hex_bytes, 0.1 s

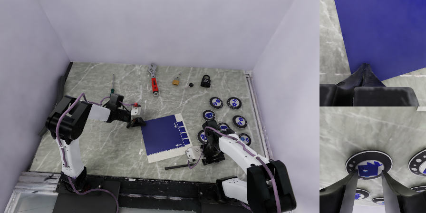R 267 894 290, 0 100 1, -26 -1 96, 38. L -74 900 458, 92 40 -4, -4 0 -100, 0. Camera 920, 1 85 53, 100 -1 0

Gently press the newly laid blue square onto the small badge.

7FC82E7C27887FC806927800800800800800800FFF
